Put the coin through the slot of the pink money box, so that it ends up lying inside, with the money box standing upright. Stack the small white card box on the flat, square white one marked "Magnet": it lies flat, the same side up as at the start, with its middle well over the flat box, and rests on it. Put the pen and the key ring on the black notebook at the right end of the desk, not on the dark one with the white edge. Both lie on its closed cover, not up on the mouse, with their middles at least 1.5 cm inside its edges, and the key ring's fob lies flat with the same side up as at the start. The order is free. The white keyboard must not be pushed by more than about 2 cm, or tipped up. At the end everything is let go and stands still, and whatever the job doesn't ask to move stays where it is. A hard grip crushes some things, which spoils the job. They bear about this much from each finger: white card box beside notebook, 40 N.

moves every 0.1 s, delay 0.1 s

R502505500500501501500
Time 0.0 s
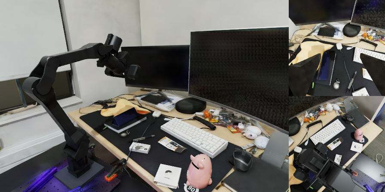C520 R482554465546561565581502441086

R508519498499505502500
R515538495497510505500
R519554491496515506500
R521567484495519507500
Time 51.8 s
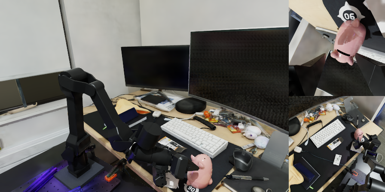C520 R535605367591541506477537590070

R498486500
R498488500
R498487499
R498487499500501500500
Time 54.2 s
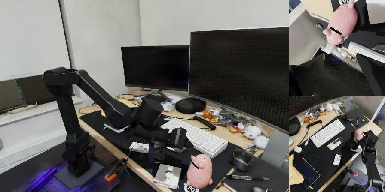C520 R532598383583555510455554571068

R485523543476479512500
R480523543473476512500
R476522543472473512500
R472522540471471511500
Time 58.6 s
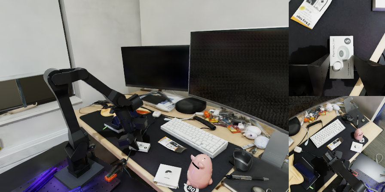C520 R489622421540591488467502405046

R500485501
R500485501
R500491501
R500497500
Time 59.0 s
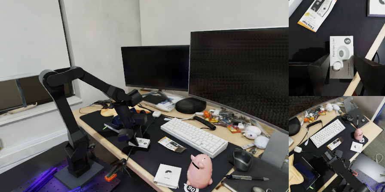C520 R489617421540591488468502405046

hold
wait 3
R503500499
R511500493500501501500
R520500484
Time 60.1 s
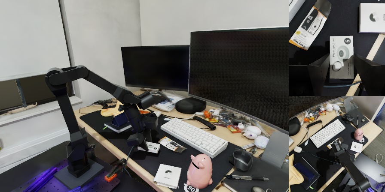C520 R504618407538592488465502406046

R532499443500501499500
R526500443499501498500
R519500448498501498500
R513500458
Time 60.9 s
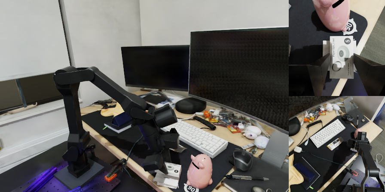C520 R516618378540591486463501407046

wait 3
R500506500
R499516500
R498519500
R498512500
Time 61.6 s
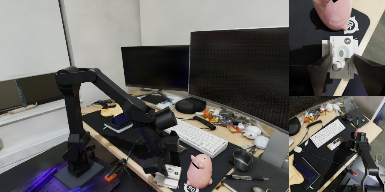C520 R516622378540591486463501407046

R500503500
hold
hold
hold
R500500500500500499520
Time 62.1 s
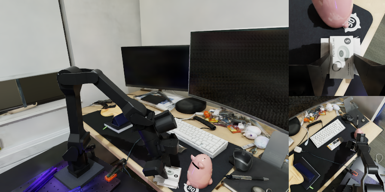C520 R516623378540591486463501407046

R500500500500500499520
R499500500500500500512
hold
R500493500
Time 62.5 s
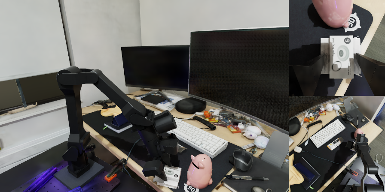C520 R516623378540591486463501407065

R500488500
R500485500
R500486500
R500486500
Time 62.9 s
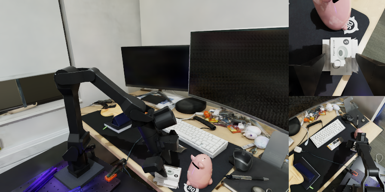C520 R516618378540591486463502407065

R500485500
R499485500
R500486500
R501492500
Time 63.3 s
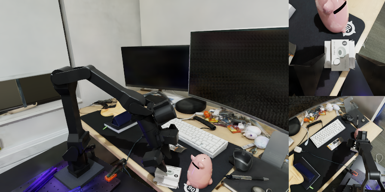C520 R516612378540591486463502407065

R500498500
hold
hold
hold
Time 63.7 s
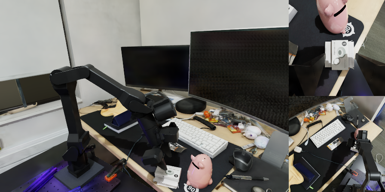C520 R516612378540591486463502407065

hold
hold
hold
hold
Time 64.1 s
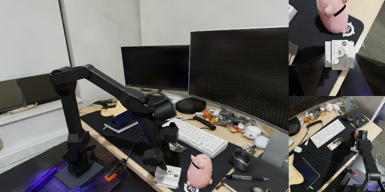C520 R516612378540590486463502407065

hold
hold
hold
hold
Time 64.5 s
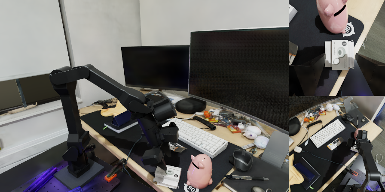C520 R516612378540590486463502407065

hold
hold
hold
hold
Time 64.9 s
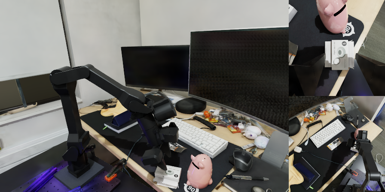C520 R516612378540591486463502407065

done
